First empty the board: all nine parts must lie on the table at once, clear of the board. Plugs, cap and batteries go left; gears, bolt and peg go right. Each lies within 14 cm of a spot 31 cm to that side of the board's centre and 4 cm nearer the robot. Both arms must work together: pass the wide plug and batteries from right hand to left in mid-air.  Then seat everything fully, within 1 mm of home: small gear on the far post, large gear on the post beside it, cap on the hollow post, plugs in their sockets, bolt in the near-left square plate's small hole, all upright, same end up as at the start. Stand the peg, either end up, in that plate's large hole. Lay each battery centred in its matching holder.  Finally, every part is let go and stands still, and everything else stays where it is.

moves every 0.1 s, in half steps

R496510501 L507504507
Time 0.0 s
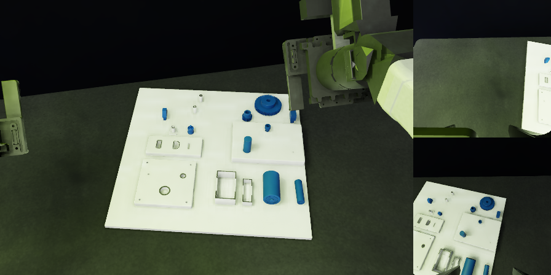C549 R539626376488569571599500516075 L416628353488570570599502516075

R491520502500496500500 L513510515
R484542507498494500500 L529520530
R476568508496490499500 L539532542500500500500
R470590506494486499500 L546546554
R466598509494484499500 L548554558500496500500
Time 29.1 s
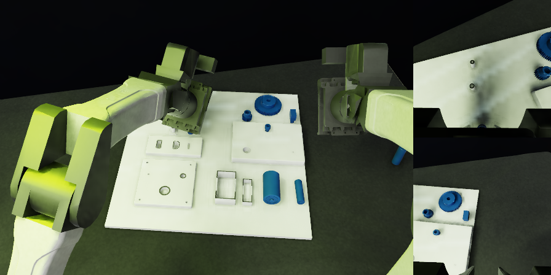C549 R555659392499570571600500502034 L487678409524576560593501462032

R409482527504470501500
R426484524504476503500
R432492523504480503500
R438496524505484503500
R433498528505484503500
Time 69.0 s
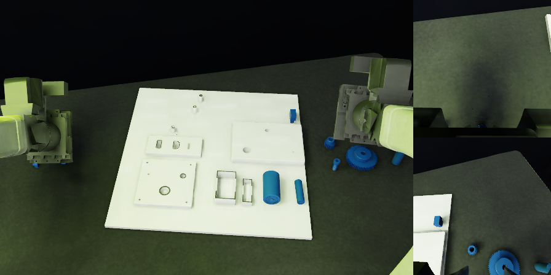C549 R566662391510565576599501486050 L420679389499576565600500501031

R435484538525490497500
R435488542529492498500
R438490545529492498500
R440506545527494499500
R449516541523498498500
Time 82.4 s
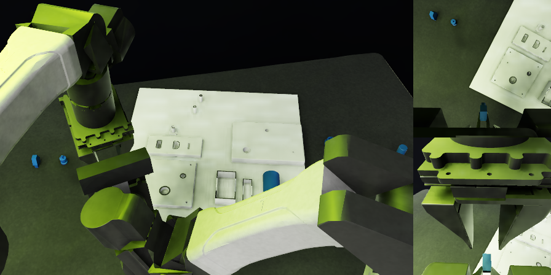C549 R459651350464525590593499538009 L457639351491597521593500538031

L503536505
L503544505
L503542507500504498500
L502526511
L502524511
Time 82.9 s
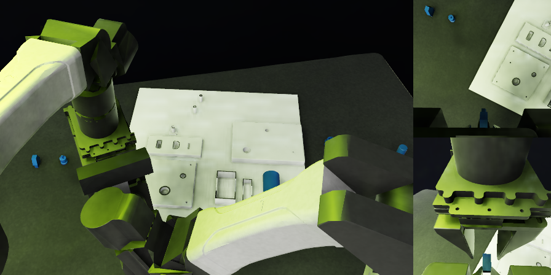C549 R459651350464525590593499538009 L458644352491598519593501538031

L502524511
L501528506
L499528506
L499526506
L499526506
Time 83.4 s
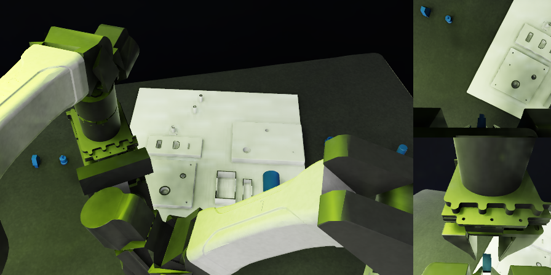C549 R459651350464525590593499538009 L458647353491597520593501538031

L499526504
L497522504
L498518502
L500514502
L500514500
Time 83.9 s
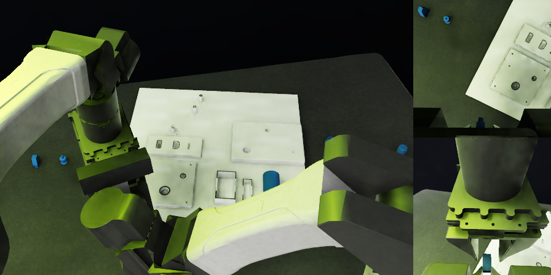C549 R459651350464525590593499538009 L458649353491597521593500537031

L498514498
L498510498
L500504500
hold
hold
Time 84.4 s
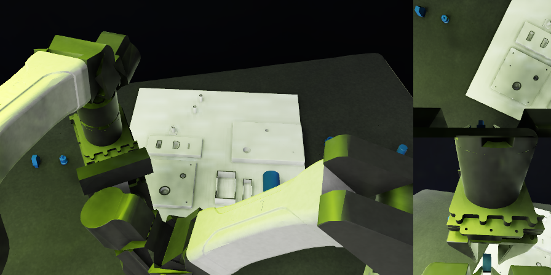C549 R459651350464525590593499538009 L458650353491597521593501536031

hold
hold
hold
hold
L500500498500500500469
L500500498500500500469
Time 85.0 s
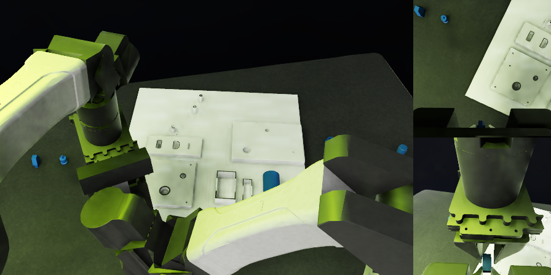C549 R459651350464524590593500537009 L458650353492598520593500536013

L500500498500500500483
L500498500500500500491
L502498500500500500491
L502498500500500500491
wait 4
R498500500500498500540
R498500500500498500540
R498500500500500500535
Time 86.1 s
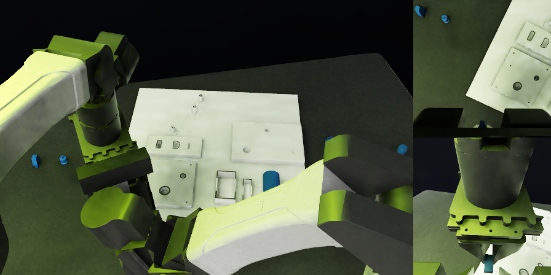C549 R458650350463524590592500538044 L457650353492598520593501536009

R502502500500500498513
R504502501
R504502501
R504502501
R504502501
R507500493
R511498486
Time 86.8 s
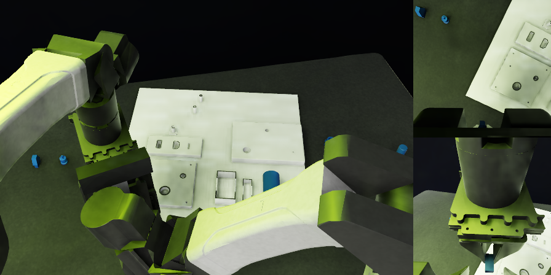C549 R458650350462524589592500539049 L457650353492598521593500536009

R521492465
R532488451498504498500
R563492451496510497500 L493500503
R585502462492518498500 L488498508
R585514480493520495500 L488496508
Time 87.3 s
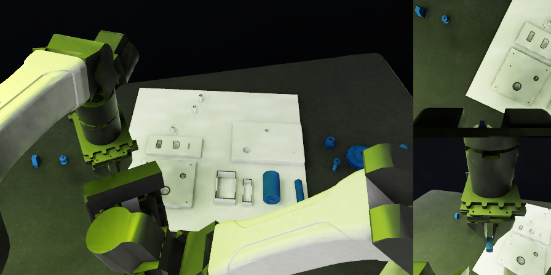C549 R463647341462525589592502539049 L457650354492598520593500536009

R592528500489522492500 L477494514
R595538513487524491500 L468494518
R604544519485524491500 L461494521
R609542526485526493500 L449500522498508500491
R608542530485526495500 L439508521494512501491
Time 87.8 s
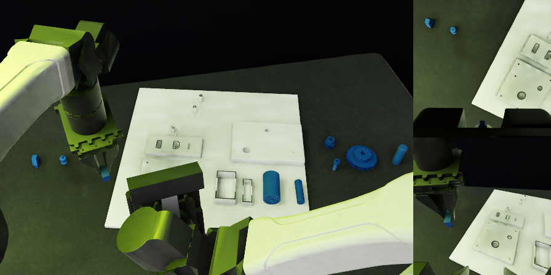C549 R479651343473532591596502528049 L450649358492598520593500537009

R603542526485524495500 L435512520492514500491
R598542521483522495500 L427522516490518500491
R592544518483520495500 L426530512490522498491
R592544518480520496500 L420534511490526498491
R569536510485514495500 L443526509492522498491
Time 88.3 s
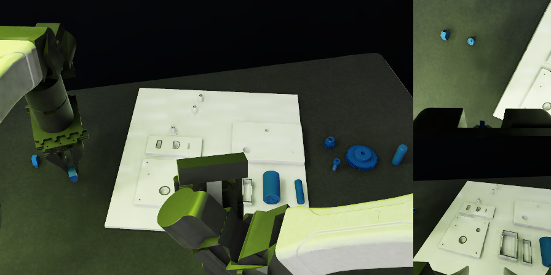C549 R496657349487540591599503513049 L435654361494599513595502530009

R569536510484512497500 L444526513495524497491
R571538510484512497500 L440526517495526497491
R585542513482516497500 L429530519495526497491
R568534507485514495500 L440526515496520499491
R562534504485510495500 L437528510494520499491
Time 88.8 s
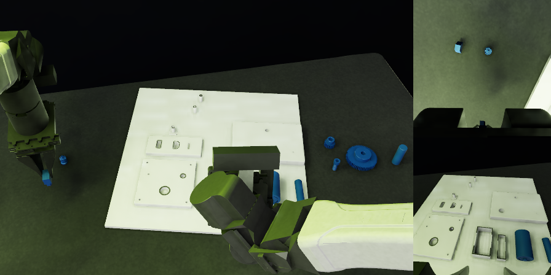C549 R508661353496546589600503503049 L422660363497600508598502521009

R566536507484510497500 L436528512494524499491
R580540510482514497500 L427532518493526496491
R562532506487510495500 L441526511493520496491
R547528501487506495500 L440532504492520498491
R539528498489504496500 L449532500492520498491
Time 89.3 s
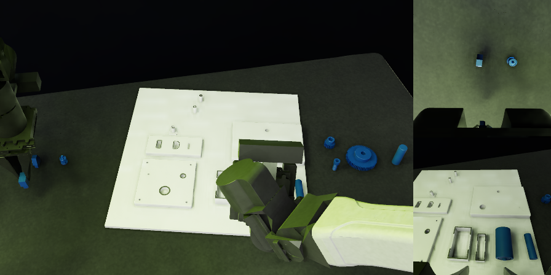C549 R518665356503552585600503495049 L410666366499600504599501511009

R541526498489504496500 L450534504492520498491
R541524498491506496500 L456534506494518499491
R529518498493502496500 L465532501494514499491
R522514494495502497500 L478530500496510499491
R518514493 L487526502500508500491
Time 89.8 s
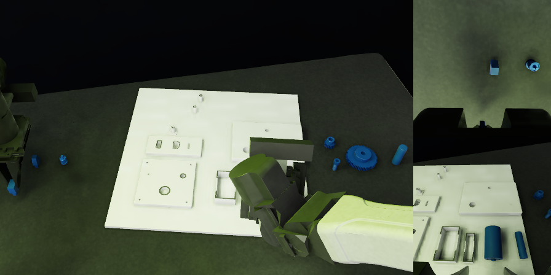C549 R523667356506555583600501492049 L404672366500600499600500503009

R515512495 L491524504500506500491
R517512495 L491524504
R517510497 L491530502
R515508497 L492526500
R511508496 L494526499
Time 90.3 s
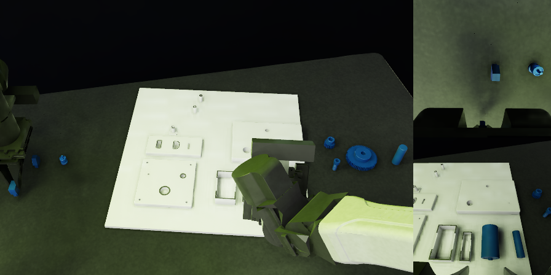C549 R524668356507556583600500492049 L403674367500600500600500502009

R509506496 L495528497
R509506496 L495526497
R509506496 L495522497
R509504498 L495518497
R504502499 L495516495
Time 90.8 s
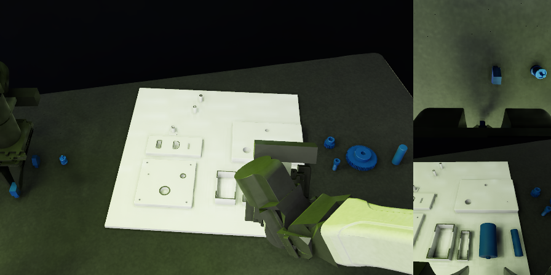C549 R525669356507556583600500491049 L403676368500600500600500501009

L495516495
L497514495
L498508498
hold
hold
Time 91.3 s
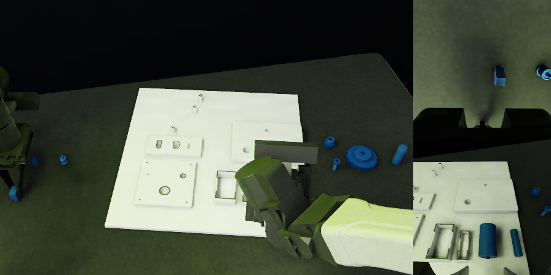C549 R525669356507556583600500491049 L402678367500600499600500501009

hold
hold
R502502513 L500498500500500500521
R504506523 L500498500500500500521
R505508538 L500498500500500500520
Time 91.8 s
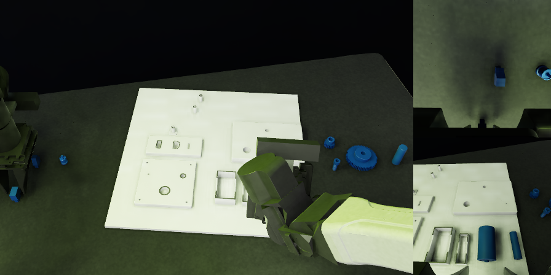C549 R526669358508556583599501490049 L402678367500600500600500501031

R502512541
R495508534
R490504531500494500500
R488504530502494502500
R490504531
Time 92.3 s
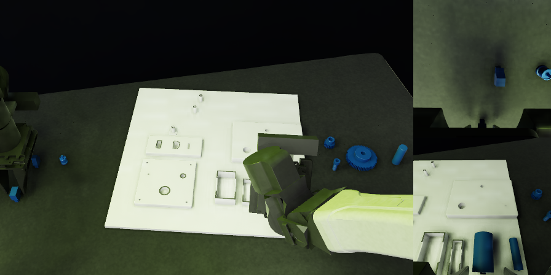C549 R527673362508557581600499490049 L402678367500600500600500501030

R491502525
R490502520
R491506516
R493512515
R496514509
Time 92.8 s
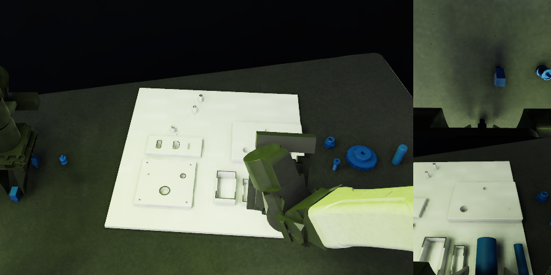C549 R526674364506557582600501492049 L402678367500600500600500501030

R498514508
R499512504
R502510502
R502508502
R502508500
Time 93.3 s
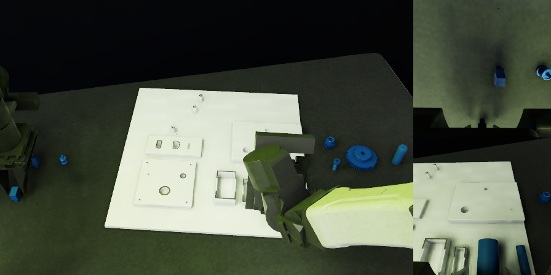C549 R526674365506556583600502492049 L402678367500600500600500501030

R502508500
R502508500
R502504500
hold
hold
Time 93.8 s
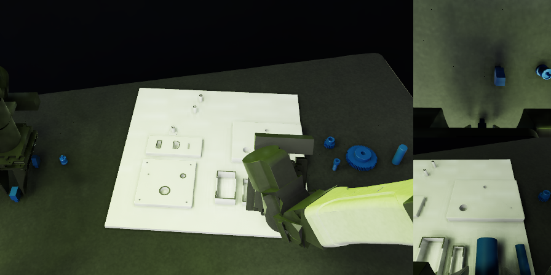C549 R526676365507557582600500492049 L402678367500600499600500501030

hold
R500498502500500500460 L500500500500500500519
R500498502500500500460 L500500502500500500519
R500498502500500500466 L500500500500500500509
R500500500500500500472
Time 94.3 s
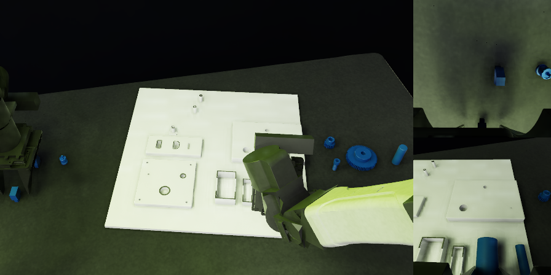C549 R526676365507557582600500492029 L402678367500600499600500501048

R498500500500500500472
R500500500500500500472
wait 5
R498490500
R498482500
R498460500 L500490500
R498440500 L500482500
R484414497504496503490 L500460500
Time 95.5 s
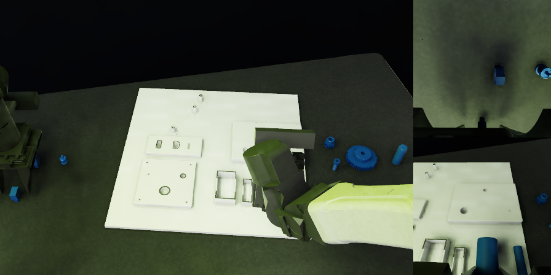C549 R526671365506557582600500492029 L402677367500600499600500501048

R473402491506492501490 L502440500
R456424475506484499490 L511424496502498500500
R440448464507478497490 L519418487502494500500
R443472460505478495490 L524420480502494500500
R444480464507480495490 L542412474506486501500
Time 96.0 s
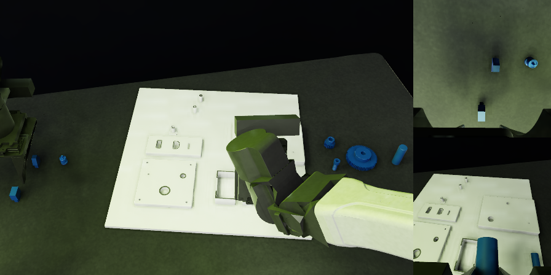C549 R514659361493553585600502506029 L403668366500600499600500503048

R438474472513480498490 L560406477514482503500
R433470477516480501490 L573408474516478503500
R429468480520480504490 L578420468516476501500
R424468483519480506490 L578434466514472501500
R424470483519480506490 L576444466514470503500
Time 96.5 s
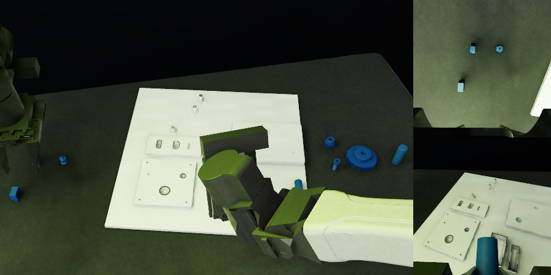C549 R501657354479548585597501524029 L416653361499600507599501513048

R420472484519482506490 L575446472516468503500
R415468485519482508490 L576444474520468504500
R413464489519484508490 L570444477520466504500
R409458494516490509490 L572448477519468506500
R405456497514494511490 L575454480517470505500
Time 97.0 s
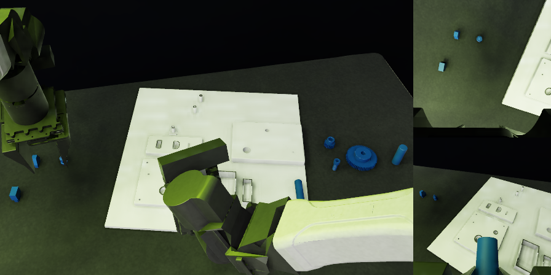C549 R485656350467542584593498537029 L432644356497599515597499526048

R407458498512498511490 L576462478513472505500
R413464497508500510490 L577472483509478504500
R423470499506504509490 L569482483507480504500
R433474499505506507490 L558486483503484505500
R447478500505506507490 L546486485503484505500
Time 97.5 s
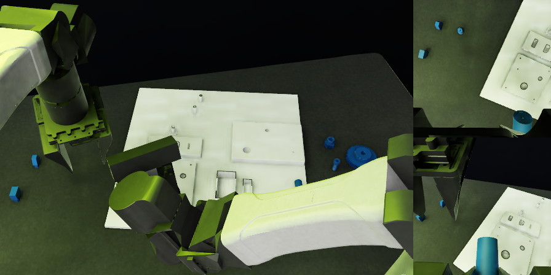C549 R468653349463538585592499540029 L448641354495598519595499532048

R460482498503506505490 L535486487503486505500
R470488498502506502490 L526486491505488503500
R472490497 L523486496505490503500
R476492495 L519486498505492503500
R481494494 L517486497505494503500
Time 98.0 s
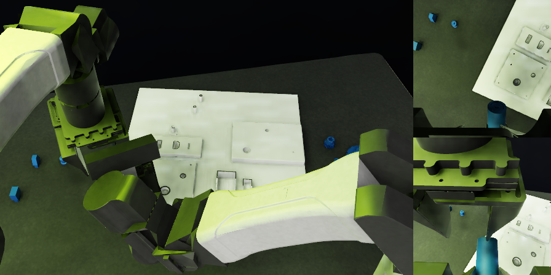C549 R462651349463537585592500540029 L454640353494598519594499535048

R485494495 L517488497504494503500
R485494495 L515490497504496503500
R483494495 L516490499504496503500
R487494495 L510494500501496504500
R491494496 L504494499501496504500
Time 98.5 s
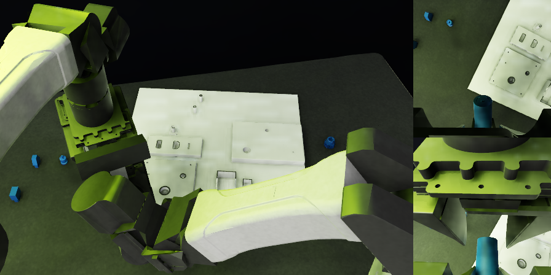C549 R459651349464537585592500539029 L457639353494598520593498535048

R496496497 L500498500501494504500
R497496495 L498500498501496504500
R497496495
R497496495
R496496497
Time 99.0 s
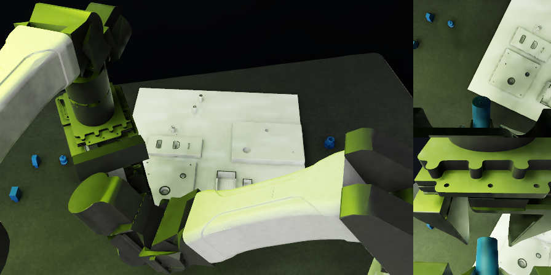C549 R459651349464537586592500539029 L457639353493598521593499536048

hold
hold
hold
hold
hold
L500510498
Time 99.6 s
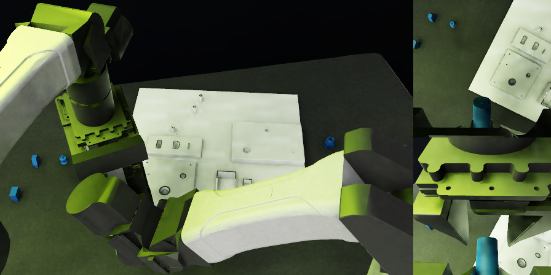C549 R459650349465537586593500538029 L457639353492597521593500537048

L500520500
L500532502498502500500
L500532510
L501530516
L502518519507502497500
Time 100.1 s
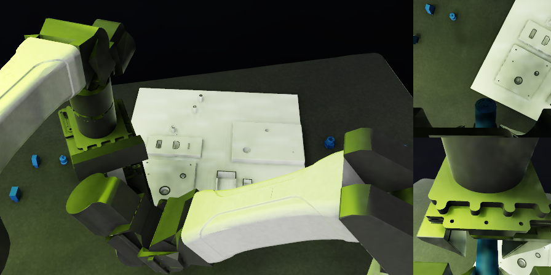C549 R459650349465537586593500538029 L457645351491598517593503537048

L502516519507502497500
L502514521507502497500
L498518518505502497500
L499520516
L499518514
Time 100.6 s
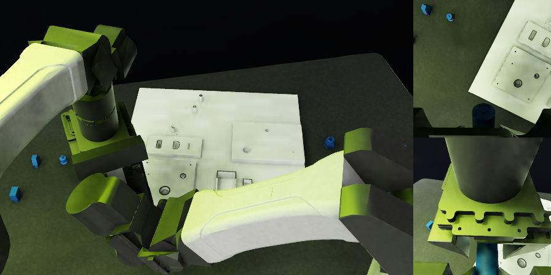C549 R459650349465537586593500538029 L457647352491598518593502537048

L501518515
L499518514
L499514514
L500510512
L500506512
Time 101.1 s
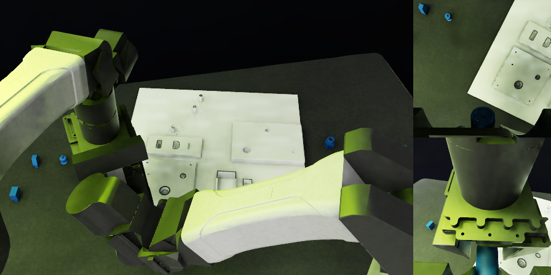C549 R459650349465537586593500538029 L457649352491598518593501537048

L500506512
L500506512
L500506510
L498506510
L499506506
